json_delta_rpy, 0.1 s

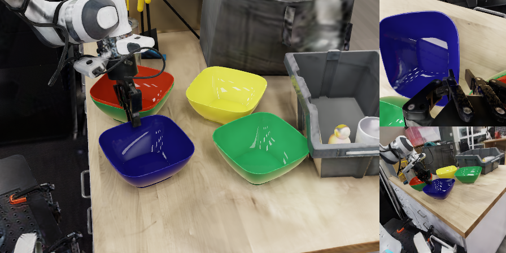R 444 30 81, -1 -36 -93, 4 93 -36, 27. Camera 36 -918 856, 41 68 -61, 86 -52 0

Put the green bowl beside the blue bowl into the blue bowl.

{"arm": {"position": {"x": 0.0, "y": 4.2, "z": 10.1}, "rotation": {"roll": 0.0, "pitch": 0.1, "yaw": -0.1}, "grip": 0.30}}
